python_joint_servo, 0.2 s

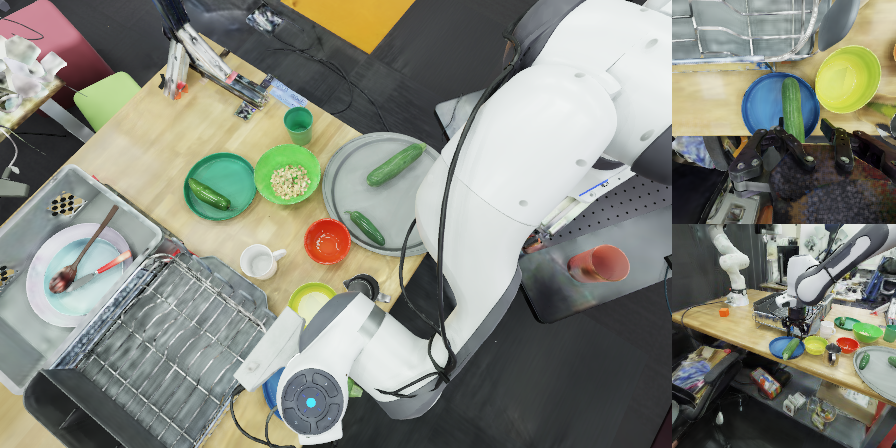R joints 4 52 17 -87 -24 137 -93, 681 215 90, 6 -5 -100, -84 -55 -2, 67. Camera 615 165 854, -9 -27 -96, -94 33 0
arm.servo_j([0.068, 0.900, 0.299, -1.512, -0.413, 2.391, -1.620])
arm.gripper.move(0.067)

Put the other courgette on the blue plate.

arm.servo_j([-0.053, 0.617, 0.299, -1.933, -0.318, 2.540, -1.399])
arm.gripper.move(0.066)
